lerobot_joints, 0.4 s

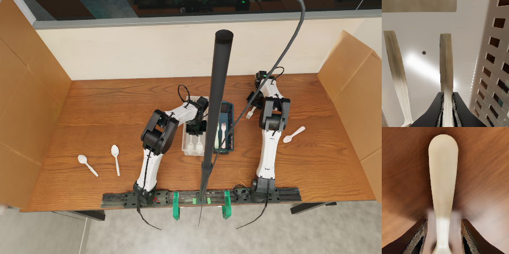R joints -8 142 121 -62 2 29, 496 -337 14, 8 -6 -99, -61 -79 0, 35. L joints -36 120 87 -51 10 -30, 321 -4 28, -2 -17 -99, -8 -98 17, 10. Camera -199 46 985, 51 -1 -86, -3 -100 -1
{"right_j1.pos": -7.7, "right_j2.pos": 141.6, "right_j3.pos": 121.4, "right_j4.pos": -62.4, "right_j5.pos": 2.5, "right_j6.pos": 29.0, "right_grip.pos": 38, "left_j1.pos": -36.0, "left_j2.pos": 119.8, "left_j3.pos": 86.7, "left_j4.pos": -50.7, "left_j5.pos": 9.7, "left_j6.pos": -30.3, "left_grip.pos": 11}

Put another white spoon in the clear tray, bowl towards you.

{"right_j1.pos": -7.1, "right_j2.pos": 141.2, "right_j3.pos": 120.9, "right_j4.pos": -62.1, "right_j5.pos": 3.6, "right_j6.pos": 29.1, "right_grip.pos": 0, "left_j1.pos": -36.0, "left_j2.pos": 119.8, "left_j3.pos": 86.4, "left_j4.pos": -50.7, "left_j5.pos": 9.7, "left_j6.pos": -30.3, "left_grip.pos": 25}
